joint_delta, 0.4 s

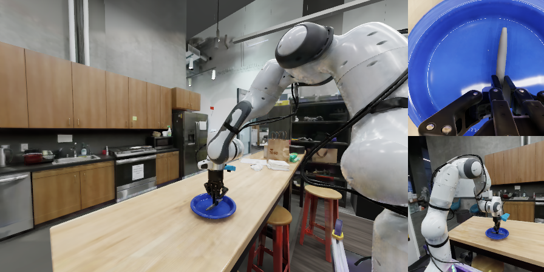R joints -44 22 25 -129 -17 147 -95, 506 -163 29, -3 1 -100, -100 2 3, 11. Camera 151 391 393, 61 -79 -6, -79 -62 2

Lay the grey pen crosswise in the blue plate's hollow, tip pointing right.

R510516491505484525500489
